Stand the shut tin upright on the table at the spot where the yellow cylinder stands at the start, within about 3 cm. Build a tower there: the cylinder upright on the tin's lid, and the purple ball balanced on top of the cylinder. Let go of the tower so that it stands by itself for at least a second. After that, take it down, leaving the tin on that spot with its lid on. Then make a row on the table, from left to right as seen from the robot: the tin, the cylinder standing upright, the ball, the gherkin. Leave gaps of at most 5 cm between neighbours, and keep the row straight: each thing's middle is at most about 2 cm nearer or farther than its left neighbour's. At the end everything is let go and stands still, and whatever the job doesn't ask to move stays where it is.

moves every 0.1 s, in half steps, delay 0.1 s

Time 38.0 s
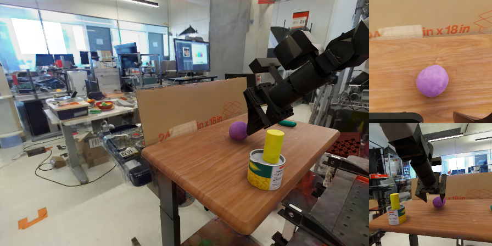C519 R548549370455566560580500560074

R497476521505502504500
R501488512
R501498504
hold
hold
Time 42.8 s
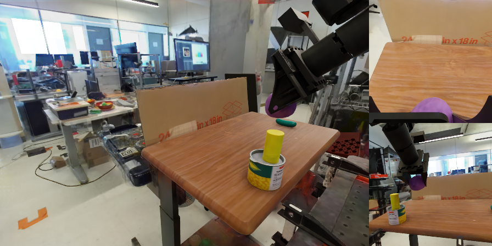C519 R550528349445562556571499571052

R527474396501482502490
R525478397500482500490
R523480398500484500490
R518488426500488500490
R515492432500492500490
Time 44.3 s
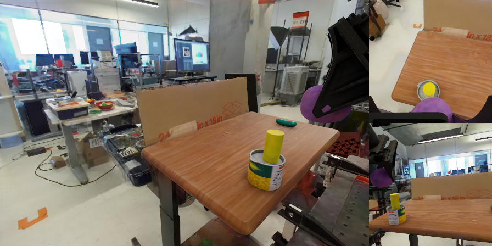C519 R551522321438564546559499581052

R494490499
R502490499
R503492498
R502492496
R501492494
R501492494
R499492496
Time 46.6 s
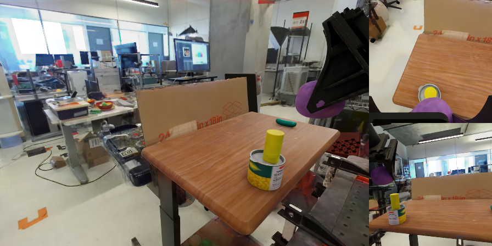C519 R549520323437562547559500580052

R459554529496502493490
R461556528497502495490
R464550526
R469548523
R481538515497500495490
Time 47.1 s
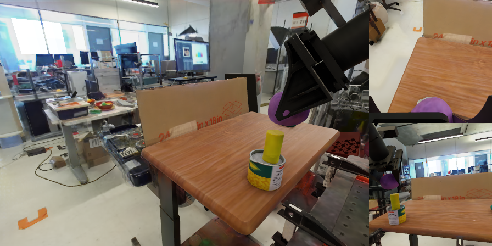C519 R541526329437562547560500580052

R490530507497500495490
R495522503
R495522503
R495522503
R495522503
R497520502498500497522
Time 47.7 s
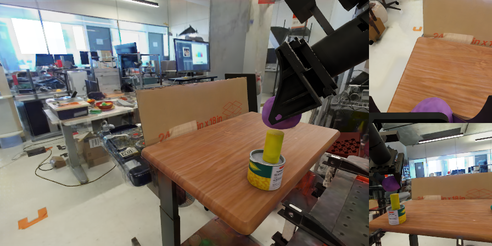C519 R539528330437562547560500580052

R498512501498500497522
R498506501501500497521
hold
hold
hold
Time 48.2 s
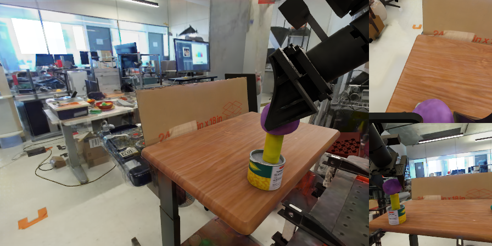C519 R539530330438564546560500580074

hold
R514478488501500502500
R527456479503500505500
R542438470503500505500
R549422462506500508500
R548432463504500507500
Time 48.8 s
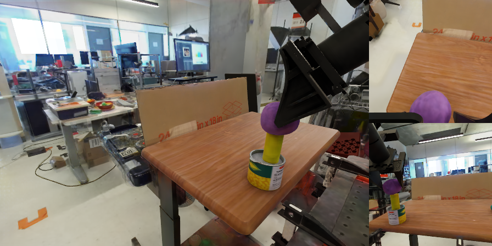C519 R543526327439564546560500580074

R544448468503500505500
R529476478
R516494487500500500500
R509510492
R509510492
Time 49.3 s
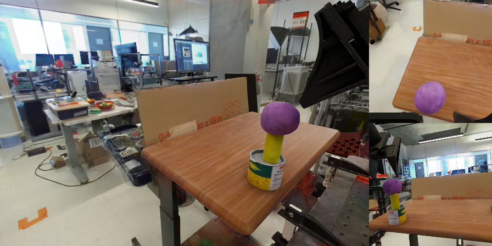C519 R548518324437562547560500580074

R509510492
R510510493
R510510493
R510510493
R510510493
R510510493
R510510493
R508506494
R505500497
R503496498
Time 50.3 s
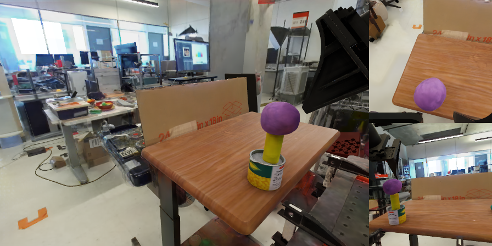C519 R549520323438563547560500580074

hold
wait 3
R494514509498500497500
R488524515
R483532521
R478542522497500495500
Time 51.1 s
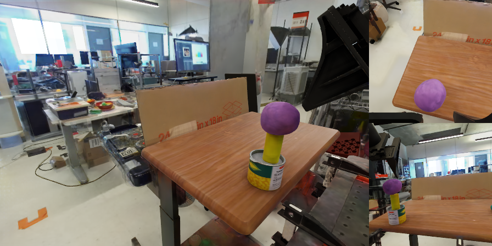C519 R548519323437562547560500580074

R487536513496500493500
R496522508497500495500
R499512506
R499512506
R499512506
R500512507
R499512506
R499512506
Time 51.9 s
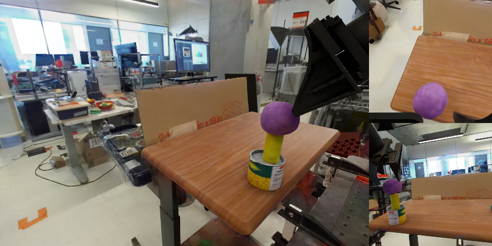C519 R546522325438563547560500580074

R499506506
R501502504
R481510515
R464522526
R458534530
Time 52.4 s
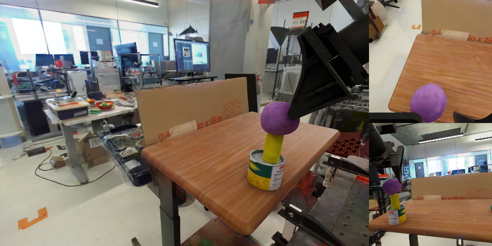C519 R545525327439564547560500580074

R458528530
R472502519
R483484511503500505500
R488472508504500507500
R488472508504500507500
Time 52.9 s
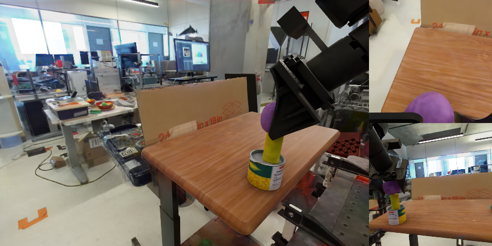C519 R541534329441567545560500580074

R488472508504500507500
R488472508504500507500
R488472508504500507500
R488472508504500507500
R492478506503500505500
R496486501
R499494498501500502460
R499494498501500502460
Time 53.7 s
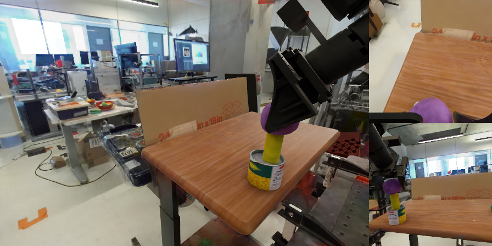C519 R540531330439565546560500580066

R499494498501500502460
R499494498501500502460
R500496500501500502460
R500496500501500502460
R503466498502500503490
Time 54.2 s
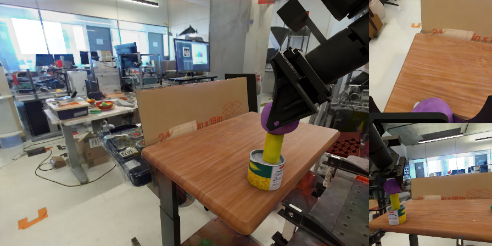C519 R539531331439564546560500580052

R504438495503500505490
R511418505504502507490
R514412517504504507490
R533456536502508503490
R547500548501510502490
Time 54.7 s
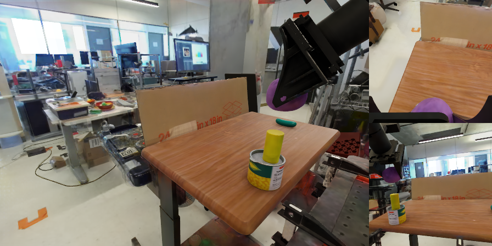C519 R541519332438562548562500579052

R552544549497510495490
R551572541494510492490
R542582520491504487490
R544590519488506486490
R547592527491510489490
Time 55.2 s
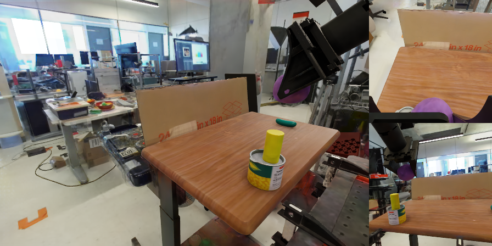C519 R549519342441559555568500573052

R554604534489514488490
R559618531486514486490
R558622529486514486490
R557620527487514487490
R554620524487514487490
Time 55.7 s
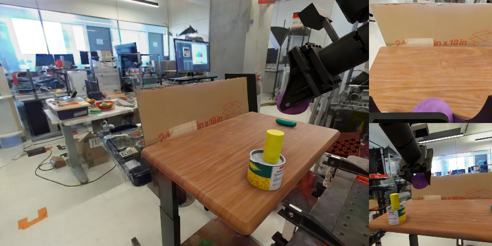C519 R557529352447557562576500565052

R554620519485514488490
R542602506485508488490
R539600498485506488490
R532594498486506490490
R534596497486506490490
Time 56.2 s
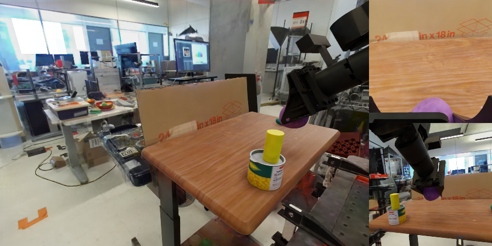C519 R563539359452557566581500559052

R532594491485504488490
R528588484485502488490
R522582483486502490490
R521580481486502490490
R523580480485502488490
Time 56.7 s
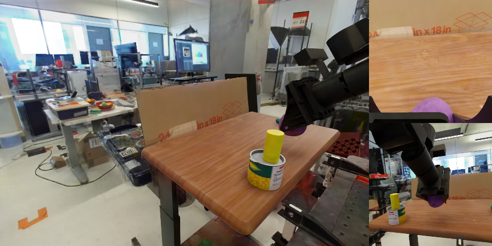C519 R565545361453558567582500557052

R523578480486502490490
R523576480486502490490
R524576479486502490490
R523572477486502490490
R523564477486502490490
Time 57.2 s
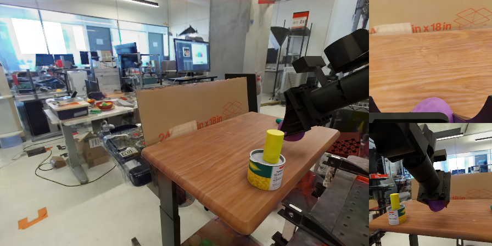C519 R565549362454558567582500557052

R522560478486502490490
R522558478486502490490
R522558478486502490490
R522558478486502490490
R518550481489502491490
R512528489494500494490
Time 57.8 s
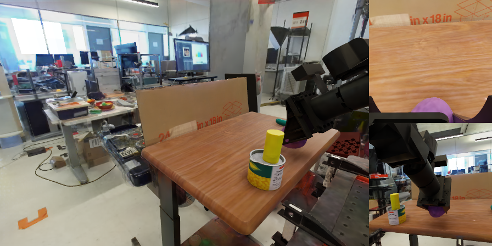C519 R567554360456562565582500557052

R505510497
hold
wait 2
R500504500
R500508500
R500508500500500500522
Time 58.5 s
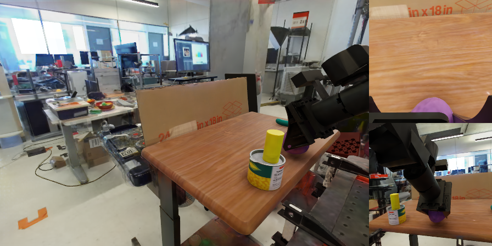C519 R568557359457564564582500557052

R500504500500500500522
R498500501500500500521
hold
hold
hold
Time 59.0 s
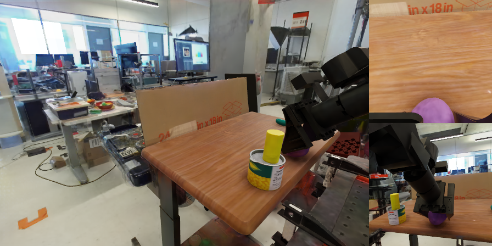C519 R568558358457564563582500557074

hold
R504470495504500502500
R507440488505500504500
R514414478506500506500
R516390477512500507500
R507392464512494507500
R498408451509490506500
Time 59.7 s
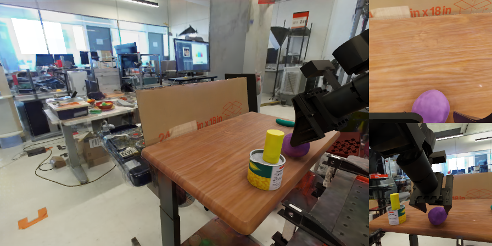C519 R571549354457565563582500557074

R486422440508484504479
R477430429506480506479
R468440420506476506493
R467444418504476507507
R465448418503476505500
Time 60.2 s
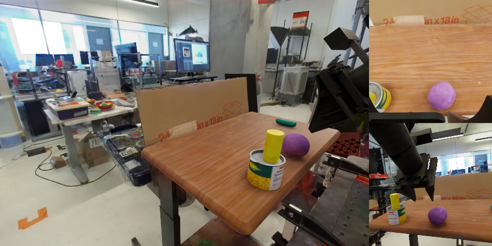C519 R570537343452564560577499563054

R462450417503474505500
R458452420503476505500
R457452425504478507500
R468460449504486507500
R466466460504490507500
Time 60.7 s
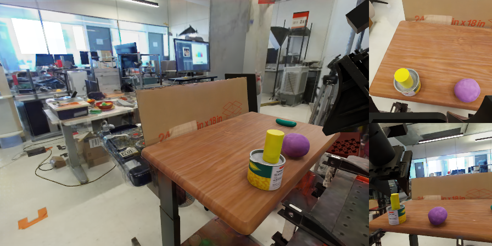C519 R563532327443565550566499576053

R463472467501494504500
R460472464501494504500
R466470477502496506500
R466468496503500508500
R466472506503500508500
